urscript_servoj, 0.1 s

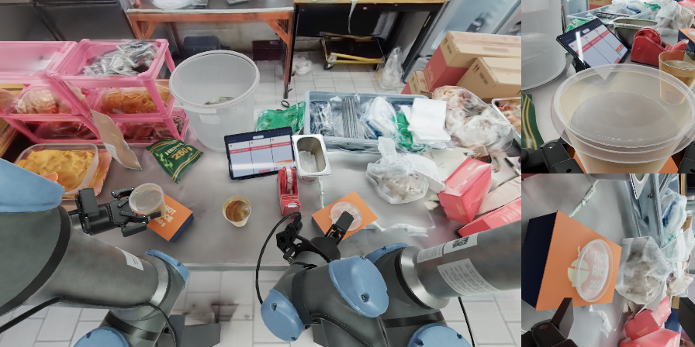R joints 8 -70 -142 -110 55 65, 273 -193 149, 66 -56 -50, 38 -32 86, 88. L joints -22 -90 -139 -100 42 155, 362 323 119, 47 -81 -34, -87 -50 1, 75. Camera 74 6 744, 52 1 -85, -1 -100 -2
servoj([0.1331, -1.2172, -2.4833, -1.9187, 0.9520, 1.1298]) # right
rq_move(0) # right
servoj([-0.3835, -1.5649, -2.4325, -1.7518, 0.7363, 2.7097]) # left
rq_move(38) # left

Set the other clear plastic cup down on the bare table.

servoj([-0.3833, -1.5452, -2.4251, -1.7759, 0.7366, 2.7097]) # left
